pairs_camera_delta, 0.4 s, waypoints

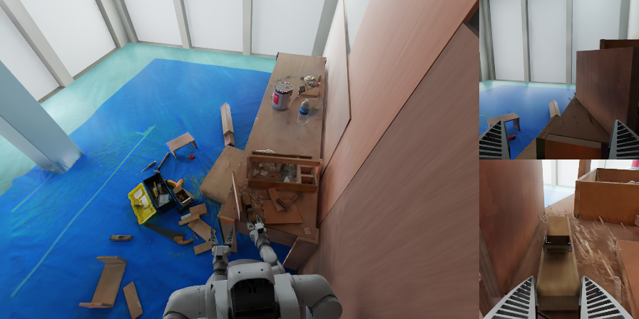R 82 380 1357, -22 -40 89, 97 -21 15, 51. L -104 412 1272, -1 -71 70, 100 -1 0, 119. Camera 1313, -2 -63 -77

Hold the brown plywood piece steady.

R: position x=+1 y=+3 z=+6 rotation rx=+0.1 ry=+0.0 rz=+0.2 grip=-40 | L: position x=+0 y=+0 z=+0 rotation rx=+0.1 ry=+0.0 rz=+0.1 grip=+1
